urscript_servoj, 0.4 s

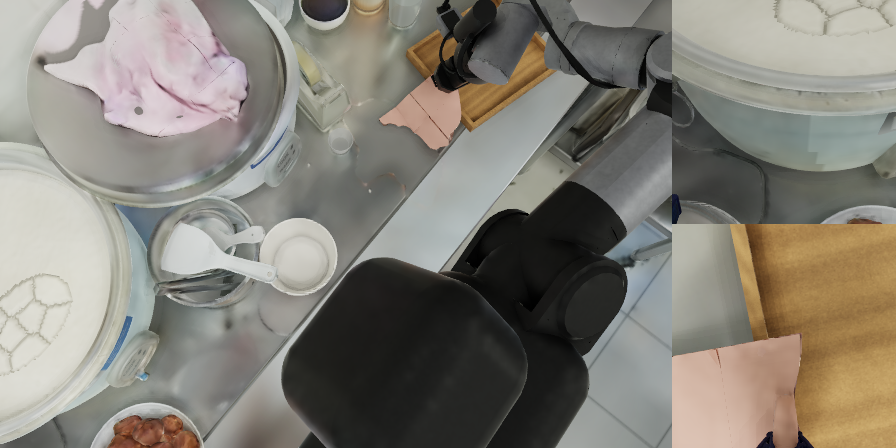R joints 40 -93 -17 -104 -78 45 -55, 254 -572 77, 28 -19 -94, -45 -89 4, 9. L joints 45 67 59 -123 110 50 118, 346 404 300, 76 -33 -57, -41 -91 -2, 103. Camera 117 -4 1072, 14 -19 -97, -80 -60 0
servoj([0.6965, -1.6169, -0.2980, -1.8143, -1.3670, 0.7887, -0.9540]) # right
rq_move(232) # right
servoj([0.7870, 1.1751, 1.0277, -2.1512, 1.9169, 0.8749, 2.0594]) # left
rq_move(0) # left

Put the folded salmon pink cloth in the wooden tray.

servoj([0.4612, -1.6838, -0.0533, -1.5870, -1.4834, 0.7653, -1.1580]) # right
rq_move(255) # right
